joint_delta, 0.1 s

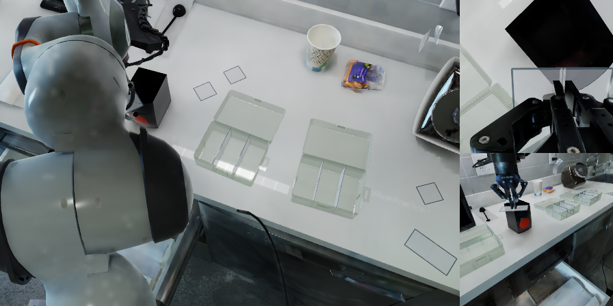R joints -12 10 28 -115 -5 124 -107, 561 155 137, 0 1 -100, -81 -58 0, 6. Camera -1 -151 962, 45 4 -89, 9 -100 0

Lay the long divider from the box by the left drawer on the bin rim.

R502496499501499495501494
